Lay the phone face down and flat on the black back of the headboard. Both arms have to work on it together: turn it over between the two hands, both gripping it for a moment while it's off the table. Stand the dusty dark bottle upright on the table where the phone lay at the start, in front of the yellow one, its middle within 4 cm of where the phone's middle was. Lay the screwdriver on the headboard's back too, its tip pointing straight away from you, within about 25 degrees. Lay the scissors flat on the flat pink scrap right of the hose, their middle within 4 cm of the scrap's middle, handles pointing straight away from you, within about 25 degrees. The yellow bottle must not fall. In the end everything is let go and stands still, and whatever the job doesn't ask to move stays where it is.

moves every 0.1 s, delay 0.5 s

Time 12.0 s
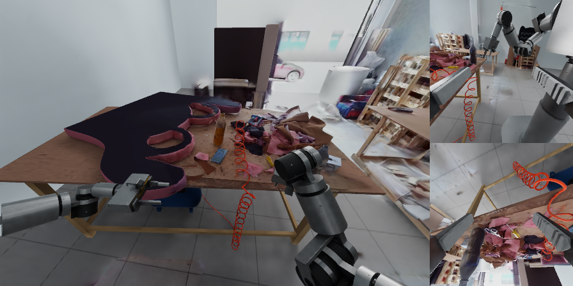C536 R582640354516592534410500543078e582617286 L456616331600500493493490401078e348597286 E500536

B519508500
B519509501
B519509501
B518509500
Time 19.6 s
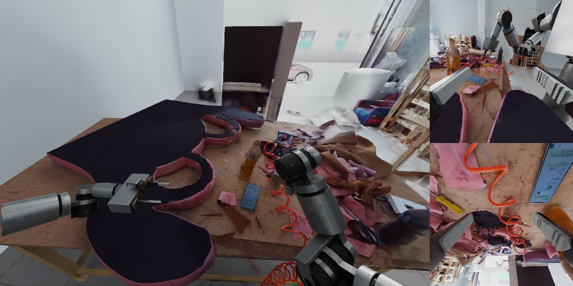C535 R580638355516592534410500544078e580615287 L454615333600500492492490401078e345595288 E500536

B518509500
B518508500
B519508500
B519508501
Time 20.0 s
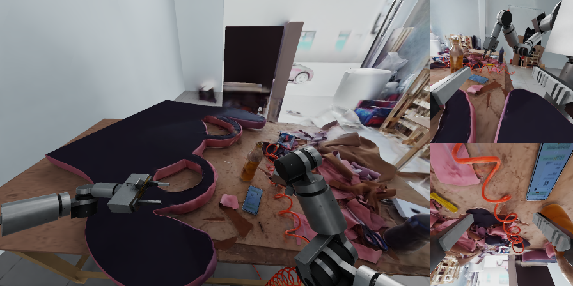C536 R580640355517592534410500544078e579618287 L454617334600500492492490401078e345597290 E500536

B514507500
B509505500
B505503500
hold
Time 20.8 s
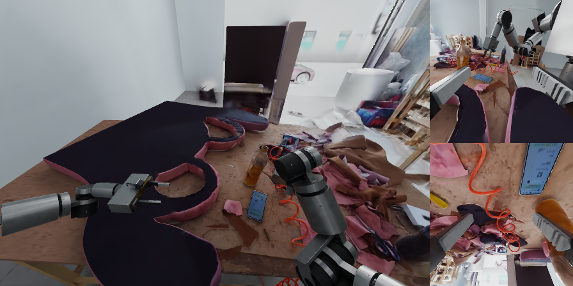C536 R580640356516592535409500542078e581618288 L455617332600500494494490401078e346597286 E500536

R493497510504499499500e506500502
R485495517507497498500e511499504
R479497519508496498500e514498506
R476503517508496498500e516498506
R475509512506496498500e516498505
R478514507503497498500e514497505
R484515503501498499500e511498504
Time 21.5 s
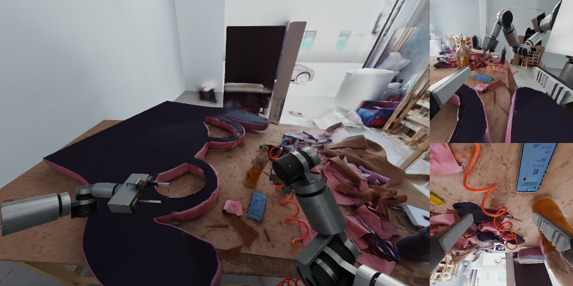C536 R577639359516591539409498541078e582617289 L455617332600500494494490401078e346597286 E500536

R491511500e507499502
R497504500e503500500
hold
hold
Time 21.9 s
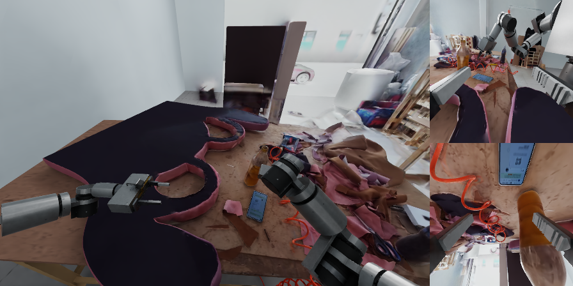C536 R567641365516586549407497536078e588616291 L455617332600500494494490401078e346597286 E500536

hold
hold
R499503502501500499500e501501500
R496512508503501498500e503500501
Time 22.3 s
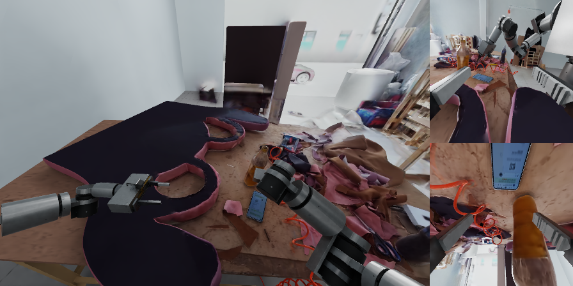C536 R563645365516586549406497534078e591616292 L455617332600500494494490401078e346597286 E500536

R493523514505502496500e505498502
R494532518507503495500e505497503
R499538519508504495500e506497502
R506541518507503496500e505498502
R511539516506503497500e505499501
R512531512505503497500e503499501
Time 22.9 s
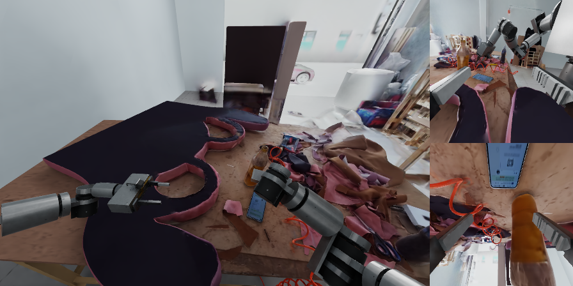C536 R562648368518583552407498535078e592615292 L455617332600500494494490401078e346597286 E500536

R508518507503501498500e502499501
R504506502e502500500
hold
hold
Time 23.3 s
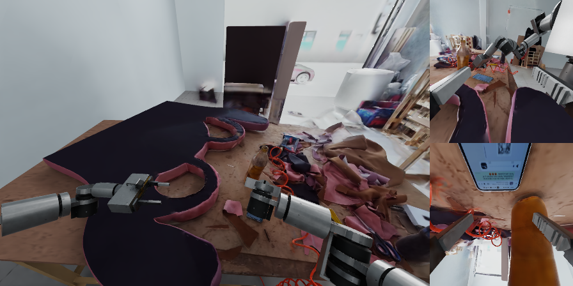C536 R562665376526576560409499541078e594614293 L455617332600500494494490401078e346597286 E500536

hold
hold
R500504500e499499500
R501512500501501499500e497498501
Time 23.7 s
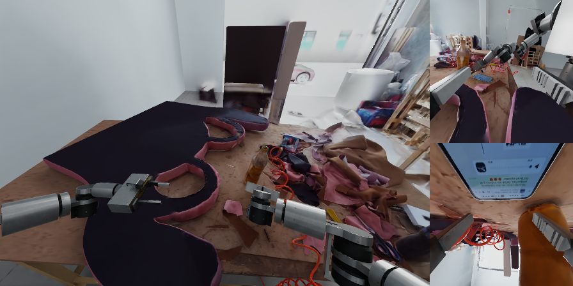C536 R565672378529573562409500542078e595614294 L455617332600500494494490401078e346597286 E500536

R502513500e497497502
R501506500e498498501
hold
hold
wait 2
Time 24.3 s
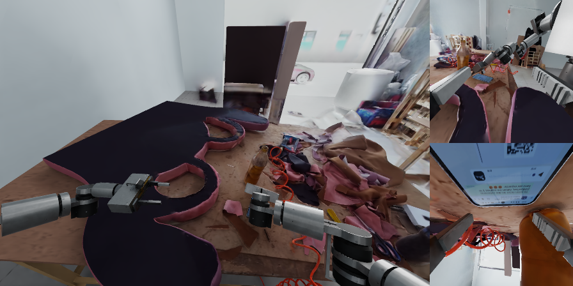C536 R565675378530572562410500543078e594614294 L455617332600500494494490401078e346597286 E500536

R499500500
R498501500
R498502499
R499502499
R499503499
R499503498
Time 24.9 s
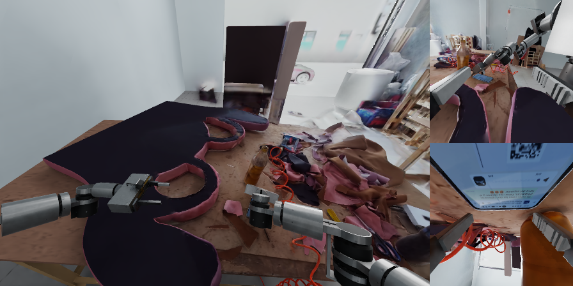C536 R565676378530572562410500543078e594613294 L455617332600500494494490401078e346597286 E500536

R499502499
R499501500
R499502499e499496504
R499502499e500496504
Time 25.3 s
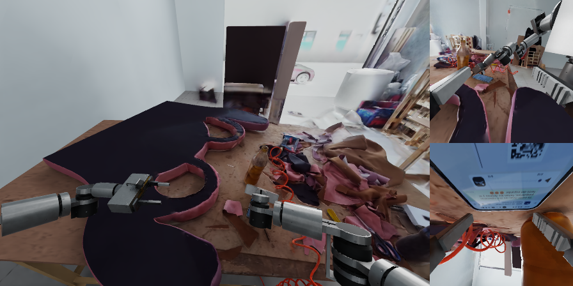C536 R565677379530572562410500543078e594614294 L455617332600500494494490401078e346597286 E500536

R500501500
R500502499
R500502499
R499502499
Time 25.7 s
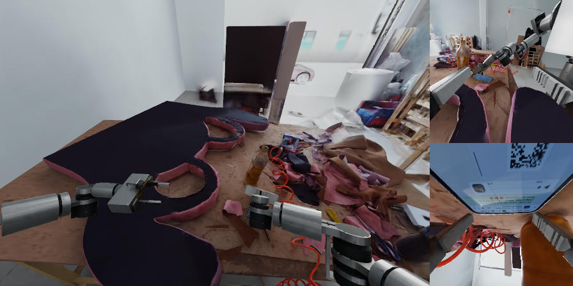C536 R565678378530572562410500543078e593614294 L455617332600500494494490401078e346597286 E500536

R499502499
hold
R500502499
R500502499
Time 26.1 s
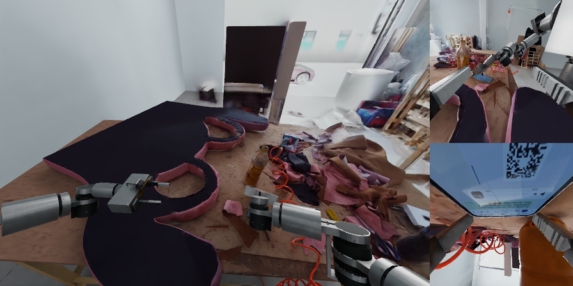C536 R564678378530572562410500543078e593613294 L455617332600500494494490401078e346597286 E500536

R499502499e498496503
R499502499e498496503
hold
hold
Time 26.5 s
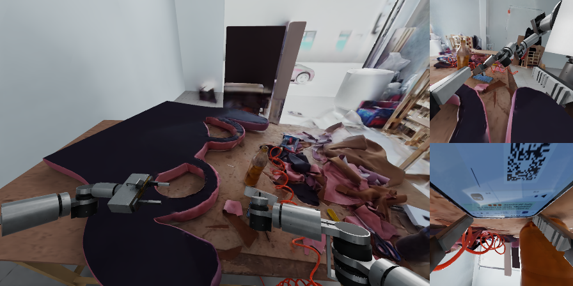C536 R564679378530572563410500543078e593613294 L455617332600500494494490401078e346597286 E500536

hold
hold
R499500500500500500460
R500500500500500500460
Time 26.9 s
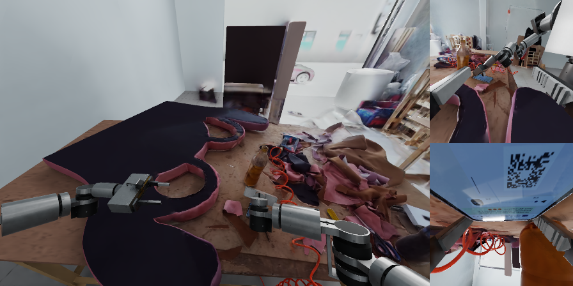C536 R564679377530572563410500543078e593613295 L455617332600500494494490401078e346597286 E500536

R500500500500500500460
R499500500500500500460
R500501500500500500460
R500485500
R499468499
